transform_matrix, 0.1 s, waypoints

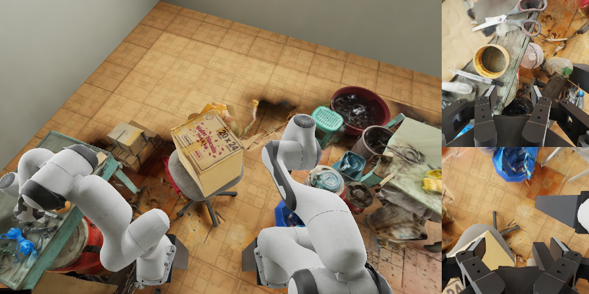R 322 -276 428, -4 -1 -100, -100 -3 4, 85. L 190 816 158, -1 0 -100, -1 -100 0, 48. Camera -116 -4 1388, 48 -1 -88, 3 -100 2
right matrix: 0.027 -0.999 -0.036 0.322 -1.000 -0.027 -0.013 -0.276 0.012 0.036 -0.999 0.428; gripper: 0.085
left matrix: 1.000 -0.015 -0.014 0.190 -0.015 -1.000 -0.001 0.816 -0.014 0.002 -1.000 0.158; gripper: 0.048

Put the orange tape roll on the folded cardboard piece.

left matrix: 1.000 -0.007 0.001 0.192 -0.007 -1.000 0.000 0.824 0.001 0.000 -1.000 0.142
